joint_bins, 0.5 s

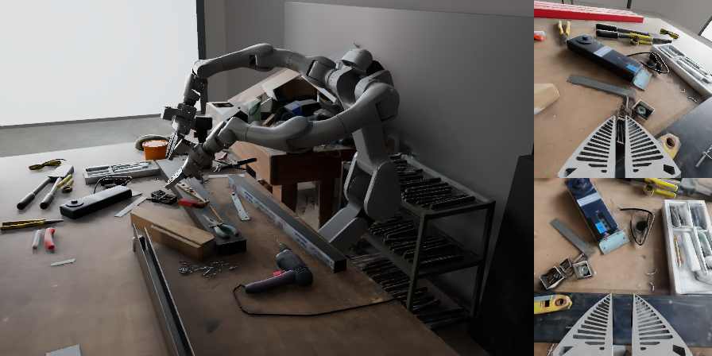R joints 47 -64 -132 -69 98 -55 9, 620 -502 134, 39 3 -92, 8 -100 0, 30. L joints 6 -6 74 -55 -93 31 37, 668 -276 85, 58 -44 -68, -44 -88 19, 13. Camera 977 1679 822, -33 -88 -34, -94 35 0

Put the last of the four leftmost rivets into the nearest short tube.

128 128 128 128 128 128 128 64 142 169 103 68 112 149 169 26
